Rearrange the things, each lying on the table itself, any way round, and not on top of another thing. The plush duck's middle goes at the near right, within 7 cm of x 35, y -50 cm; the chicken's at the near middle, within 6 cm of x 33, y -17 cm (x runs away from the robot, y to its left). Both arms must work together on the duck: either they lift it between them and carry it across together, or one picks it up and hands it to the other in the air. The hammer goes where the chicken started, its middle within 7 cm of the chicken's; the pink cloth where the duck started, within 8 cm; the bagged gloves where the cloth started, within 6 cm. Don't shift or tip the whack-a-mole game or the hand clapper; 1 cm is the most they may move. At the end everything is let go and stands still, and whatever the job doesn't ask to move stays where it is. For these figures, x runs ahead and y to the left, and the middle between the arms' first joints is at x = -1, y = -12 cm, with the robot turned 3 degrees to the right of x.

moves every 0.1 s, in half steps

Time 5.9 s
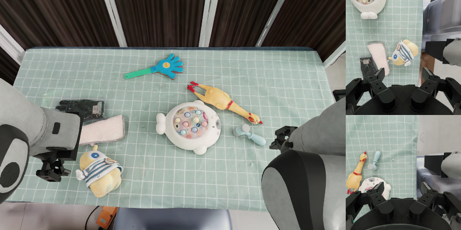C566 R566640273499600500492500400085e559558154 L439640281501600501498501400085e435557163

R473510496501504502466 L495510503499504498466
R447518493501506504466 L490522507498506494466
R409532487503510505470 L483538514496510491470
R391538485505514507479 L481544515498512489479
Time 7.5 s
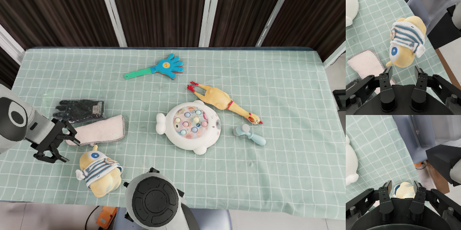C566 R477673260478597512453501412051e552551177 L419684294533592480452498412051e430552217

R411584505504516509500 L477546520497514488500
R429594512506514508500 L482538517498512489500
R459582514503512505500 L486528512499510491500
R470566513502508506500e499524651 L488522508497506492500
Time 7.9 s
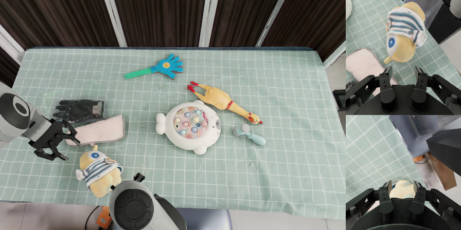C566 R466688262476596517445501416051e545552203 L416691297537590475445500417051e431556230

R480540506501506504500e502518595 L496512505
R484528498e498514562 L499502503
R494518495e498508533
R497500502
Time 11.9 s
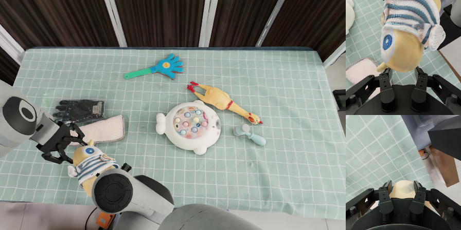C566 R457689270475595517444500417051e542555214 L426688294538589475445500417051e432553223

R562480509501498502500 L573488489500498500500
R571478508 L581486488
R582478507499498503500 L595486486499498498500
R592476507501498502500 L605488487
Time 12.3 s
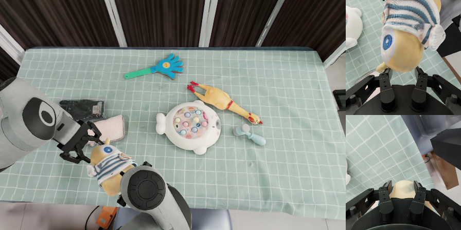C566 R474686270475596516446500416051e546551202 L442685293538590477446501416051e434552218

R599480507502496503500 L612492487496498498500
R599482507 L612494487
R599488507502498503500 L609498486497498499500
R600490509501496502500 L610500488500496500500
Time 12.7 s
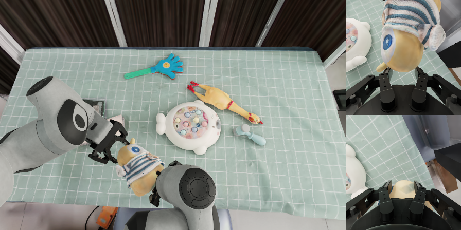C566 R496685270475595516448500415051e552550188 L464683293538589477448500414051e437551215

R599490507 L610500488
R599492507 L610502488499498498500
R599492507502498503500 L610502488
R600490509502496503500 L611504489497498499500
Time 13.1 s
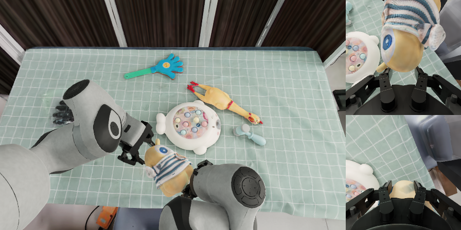C566 R516685270474595515449500414051e558550181 L483683292539590478450501414051e441551215

R600490509e510506457 L613502491
R599490507501496502500e500508461 L613502491497498499500
R599492507 L611502489497498499500
R598492508 L611502489499498498500
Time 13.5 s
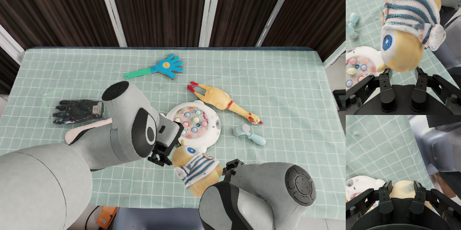C566 R541685270473595514451500413051e560551173 L508683291539590479452500412051e448553219

R599492507501498502500 L613502491499498498500
R599492507501496502500 L614502490497498499500
R599492507 L614502490497498499500
R600492509501496502500 L614502493499496498500
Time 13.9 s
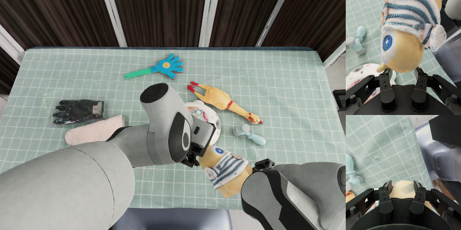C566 R563684270473595515453500412051e560551174 L530683291540589480454500411051e456556224

R600494509 L613502491
R599496507499496503500 L613502491
R599496507 L614500493497498499500
R598496508498496501500 L612500494
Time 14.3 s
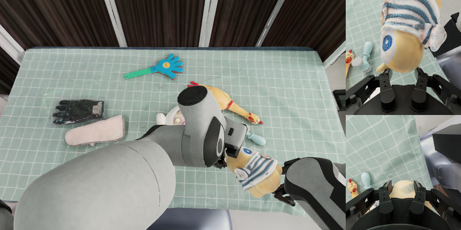C566 R583684270473595514455500411051e562550179 L549684290541589480456500410051e463560228

R596498510 L610500495500498500500
R595498508499496503500 L609500493
R581512505 L596514492500498500500
R564526505501496502500 L580528494
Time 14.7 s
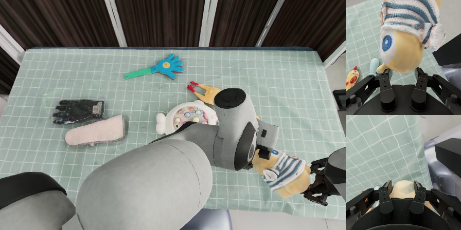C566 R606685270472595513457500410051e568549191 L571685289541589481457500410051e473567233

R530550509 L547552497
R511564509 L529562500
R496566508 L513562498
R493560507 L511556498
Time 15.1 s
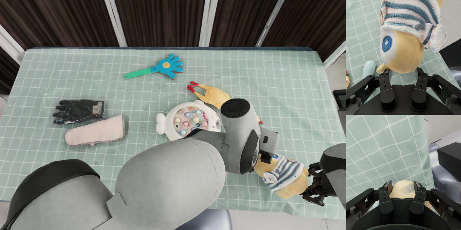C566 R610698270473595513458500409051e573551206 L575698289540590481457500410051e479574238

R493544507 L509542499
R493536507 L509534499
R494530509 L511530498
R493532507 L508530497
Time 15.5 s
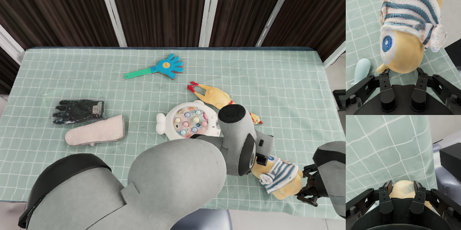C566 R610705271473595513458500409051e575553214 L575705289540589481457500410051e481578241

R493520507 L508518497
R493506507 L508504497
R493496505 L507496500
R492498503 L504496499
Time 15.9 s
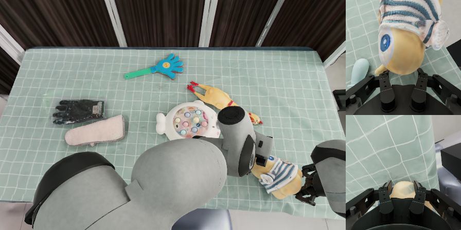C566 R610707271473595513458500409051e576555217 L576707289541589481457500410051e482579242

R491500501
R494500502
R497498502 L503500498
L503500498
hold
L502500496
L502500496
L502500496
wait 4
R515490494 L485492506
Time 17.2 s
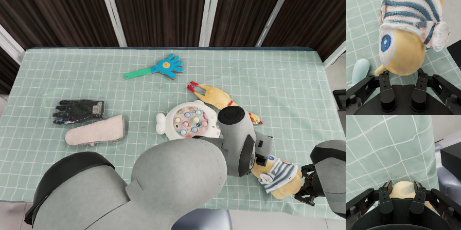C566 R609707271472595513458500409051e576554216 L576707289541589481457500410051e481579242

R533482485 L467482515
R540454480 L460448520499494503500
R533434477 L464424522500490507500
R522402483 L473392514502488511500
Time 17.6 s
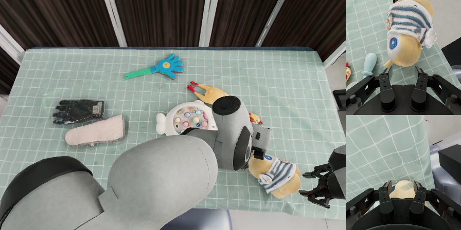C566 R615696269472595514457501409051e574552206 L570695292540590482461499408051e476572238

R519386482 L472380512501486512500
R505390507496502498513 L433398519502484513534
R484404537495504496513 L400424524501482516534
R455454579492504491509 L370478526503482515530
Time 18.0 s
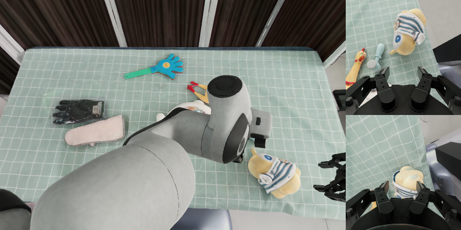C566 R613674275474596513456500410064e568549189 L556675295534593487473497404069e466561227

R443492594490508490500 L368504522502484511521
R438514600492508488500 L363522523502484511512
R442510603495508489500 L362518524502486511500
R443502602496508491500 L365510522502486511500
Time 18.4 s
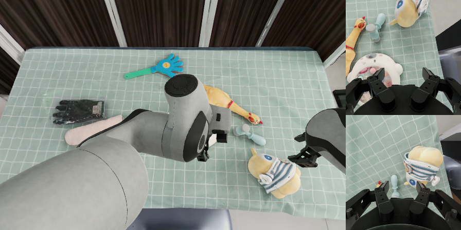C566 R598674296481598510451499413063e567550200 L529678299528595491484495401085e456556222

R445504600493508490500 L363510523502486511500
R444510603493508490500 L363514523502486511500
R444508606493508490500 L365514522502486511500
R446508605493508490500 L365512522502486511500
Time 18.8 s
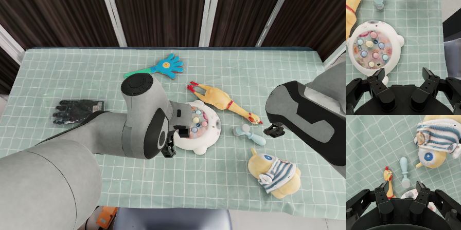C566 R583675318487599507446499416063e566553215 L502681304522597494495496400085e448553219

R449510603492508488500 L365512522501486512500
R449534600492508488500 L365512522501486512500
R452554596492508488500 L365514522501486512500
R464576578493508490500 L365512519502486511500
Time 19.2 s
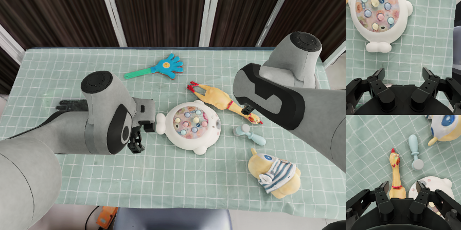C566 R570682337494600502441499419063e564561233 L474684308515599497506496400085e443552218

R474582568495508489500 L364512520502486511500
R488566547496506491500 L365512519502486511500
R493552536497504492500 L365514522501486512500
R504522517 L367522521501486512500
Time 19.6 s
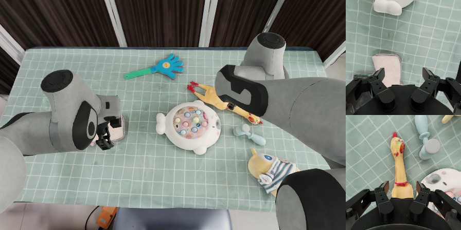C566 R564695346499600500438499422063e562570245 L447686312509600499516497401085e439552220

R512508504 L368532522501486512500
R515500497 L378546520502488511500
R513502498 L390554519501488509500
R507502500 L420550514500490507500
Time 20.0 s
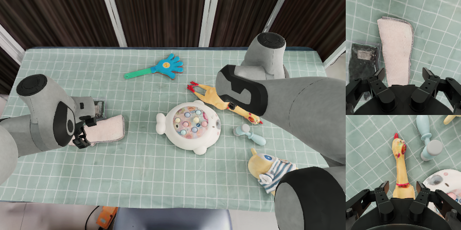C566 R566695347500600500437500422063e562570246 L423696315502600500526499403085e437555229

R503502501 L443538512500492507500
L474516508
L488504503
L493498500
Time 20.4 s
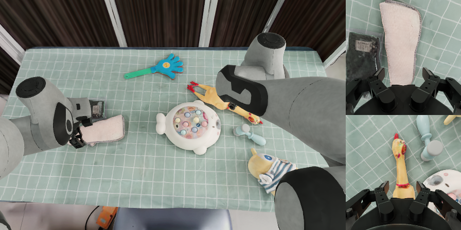C566 R566695346500600499438500422063e562570246 L419699316500600500528500404085e438557233

L493498500
L492498498
L494498499
hold
hold
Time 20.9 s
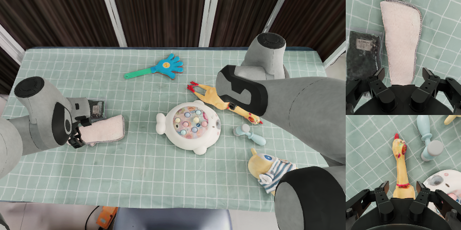C566 R566695347500600500438500422063e562570246 L418699316500600500528500404085e438557233

hold
R496518505
R491536508
R491550508
R495548503
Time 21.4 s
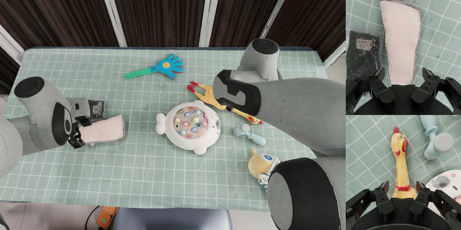C566 R565703348500600499438500422063e562574250 L418699316499600500528500404085e438557233

R498538501
R500534500
R498532501
R498528501
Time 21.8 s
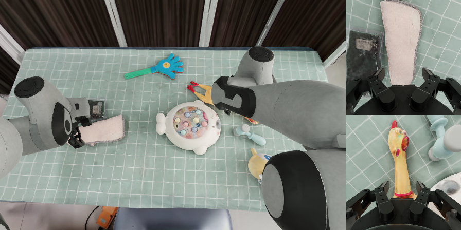C566 R565709347500600499438500422063e562577253 L418699316499600500528500404085e438557233

R498514501501500502460
R498502501501500502460
R497496499500500500460
R497498499500500500460
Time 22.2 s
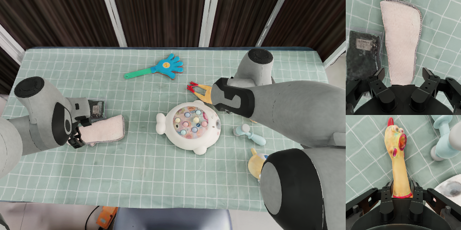C566 R565711348500600500438500422036e562578254 L418699316499600500528500404085e438557233

R496498498500500500460
R499498498500500500469
R501478497500500500470
R499458498500500500470
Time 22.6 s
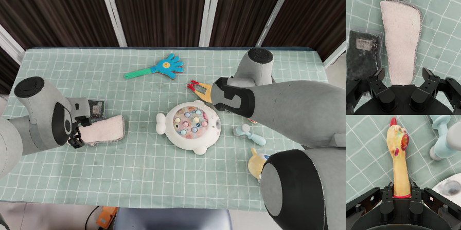C566 R565709348500600500438500422030e562577253 L418699316499600500528500404085e438557233

R499432498500500500470
R501422497
R501422497
R501424497
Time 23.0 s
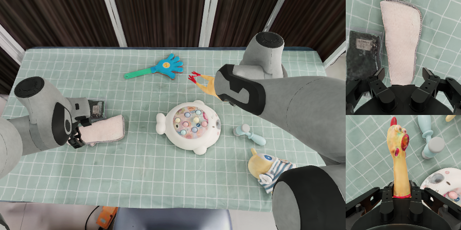C566 R565693348500600500438500422030e562570246 L418699316499600500528500404085e438557233

R500442500
R502456499
R501482502500500500475
R500496500500500500484
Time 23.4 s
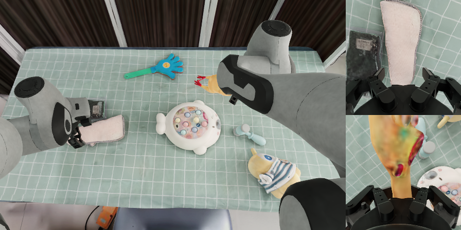C566 R565685348500600500438500422005e562567242 L418699316499600500528500404085e438557233

R500504500500500500491
hold
hold
hold
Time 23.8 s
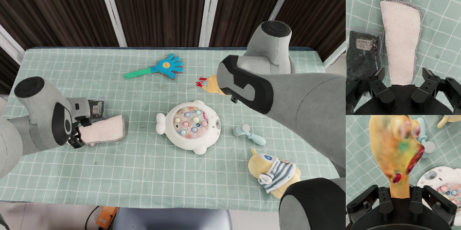C566 R565686347500600500438500422000e562567242 L418699316499600500528500404085e438557233

hold
hold
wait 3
R493492490506494508500
R484484477510490518500
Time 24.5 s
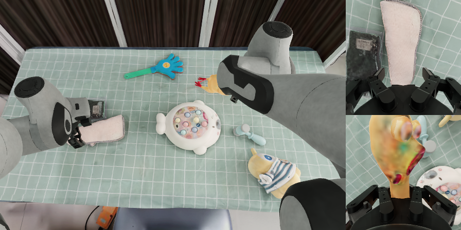C566 R564685347496600502440500420000e562566241 L418699316499600500528500404085e438557233

R475474456516484528500
R470468445521478531500
R461474435520476530500
R455480424515472526500
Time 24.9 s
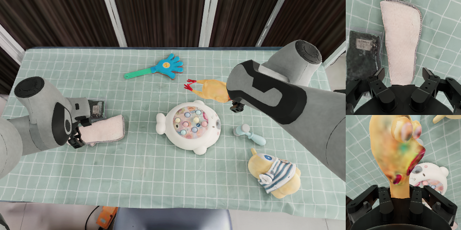C566 R557680336474596513454499411000e564558228 L418699316499600500528500404085e438557233

R448490417507470514500
R448498412502470506500
R446504406498468501500
R445504409501468504500
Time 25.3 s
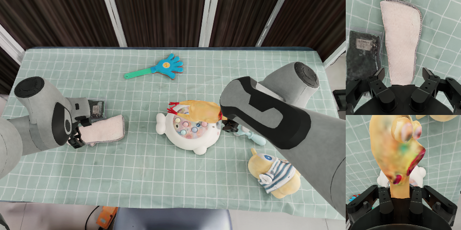C566 R547679320468594508474499404000e562554219 L418699316499600500528500404085e438557233

R450502408502470503500
R450504408501470502500
R447504408501470502500
R447504408499468503500
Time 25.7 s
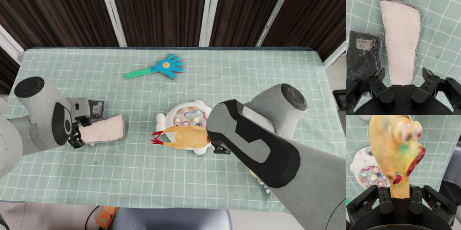C566 R535681300464593500500500400000e559551206 L418699316499600500528500404085e438557233

R450508408499468503500
R451510410499468503500
R460530430501476502500
R471548447501482502500
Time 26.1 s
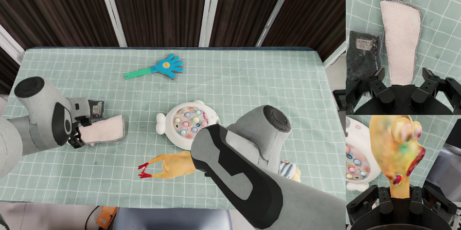C566 R526683284463593492519499402000e556550199 L418699316499600500528500404085e438557233

R486568473501490502500
R494576487
R500574500
R498570501
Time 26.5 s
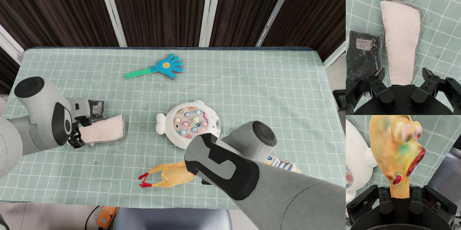C566 R524698280463592491523500403000e556552211 L418699316499600500528500404085e438557233

R497554502
R498544501
R498534501
R497532499
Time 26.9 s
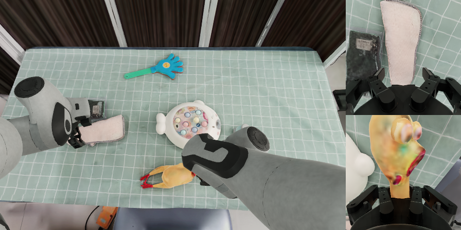C566 R524709281463592491523500403000e556556223 L418699316499600500528500404085e438557233

R497520499
R498506501
R498496501500500500520
R499496498500500500520
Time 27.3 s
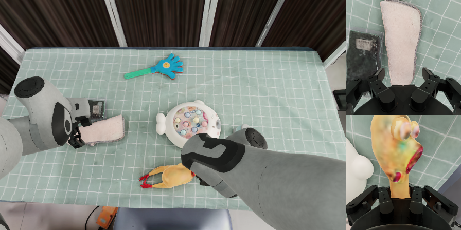C566 R524711281463593491523500403008e555557225 L418699316499600500528500404085e438557233

R499498496499500498517
R499498496500500500508
hold
hold
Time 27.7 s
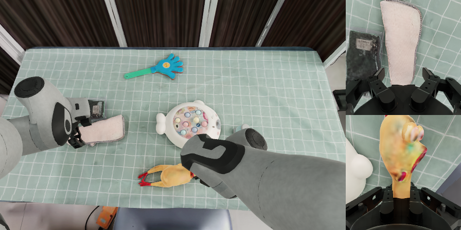C566 R524710281463593491523500403021e555557225 L418699316499600500528500404085e438557233

hold
hold
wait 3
R500500500500500500510
R500500500500500500510
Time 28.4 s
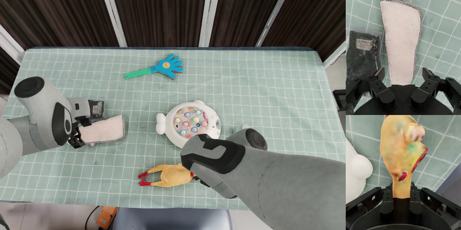C566 R524710280463593491523500403027e555557225 L418699316499600500528500404085e438557233

R500500500500500500507
hold
hold
hold
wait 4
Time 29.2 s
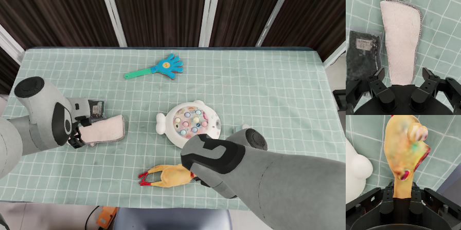C566 R524710280463593491523500403031e555557225 L418699316499600500528500404085e438557233

R500500500500500500526
R500500500500500500526
R500500500500500500523
R500500500500500500514
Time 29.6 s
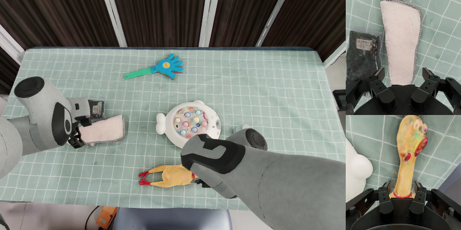C566 R524710280463593491523500403055e555557225 L418699316499600500528500404085e438557233

R500500500500500500505
hold
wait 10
R500476500
R500452500
